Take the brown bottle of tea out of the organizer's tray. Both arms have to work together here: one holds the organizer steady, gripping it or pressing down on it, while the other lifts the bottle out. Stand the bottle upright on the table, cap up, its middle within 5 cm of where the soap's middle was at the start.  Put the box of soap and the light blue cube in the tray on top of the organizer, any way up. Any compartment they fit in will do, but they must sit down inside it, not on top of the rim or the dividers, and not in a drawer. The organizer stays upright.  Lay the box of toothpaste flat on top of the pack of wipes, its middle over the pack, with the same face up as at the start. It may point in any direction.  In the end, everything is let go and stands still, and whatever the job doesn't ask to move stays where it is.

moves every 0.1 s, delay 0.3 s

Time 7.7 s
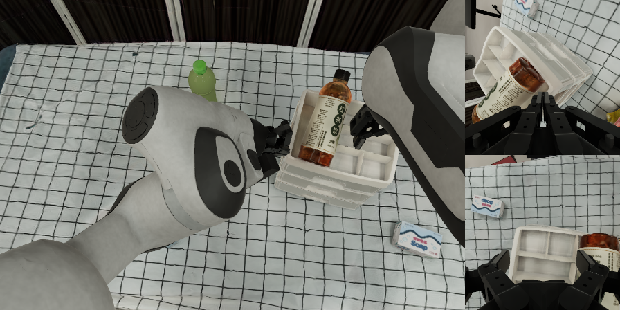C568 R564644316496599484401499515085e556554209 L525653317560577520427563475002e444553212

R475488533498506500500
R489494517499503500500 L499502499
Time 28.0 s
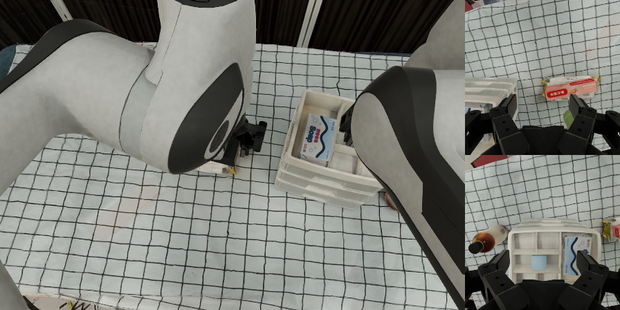C568 R559634309500600500404500526085e560550191 L495634310501600500403501526068e443550202

hold
hold
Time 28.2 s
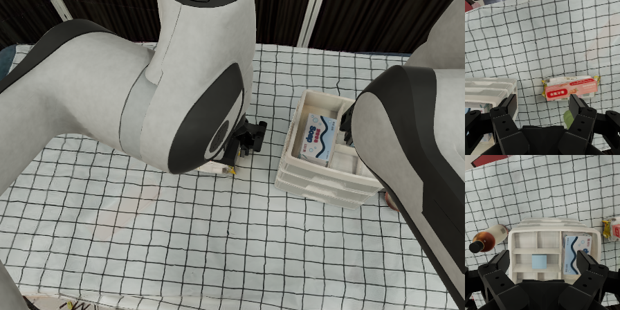C568 R559633309500600500404500526085e560550191 L495634310501600500403501526068e443550202

hold
hold
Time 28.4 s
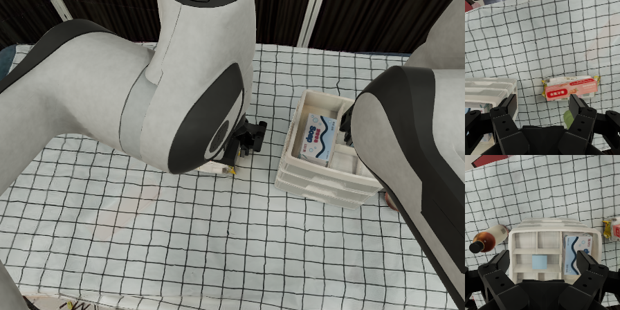C568 R559634309501600500404501527085e560550191 L495634310501600500403501526068e443550202

hold
hold
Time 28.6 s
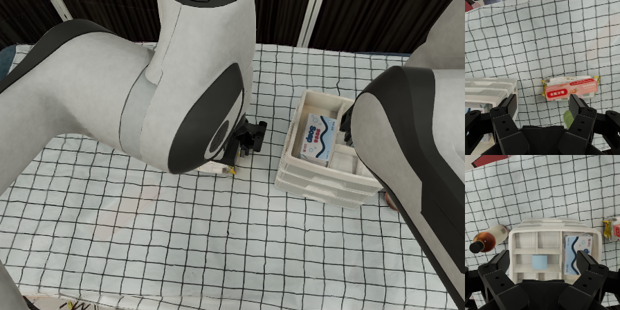C568 R559634309501600500404501527085e560550191 L495634310501600500403501526068e443550202

hold
hold
